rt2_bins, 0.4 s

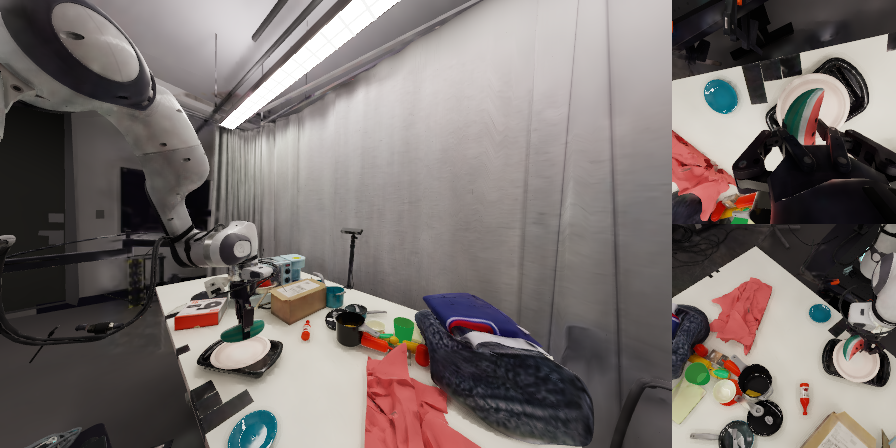R 407 199 115, -1 -8 -100, 14 99 -8, 55. Camera 182 -409 480, 72 69 -3, 69 -72 2

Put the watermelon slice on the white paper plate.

0 126 144 115 127 129 128 213
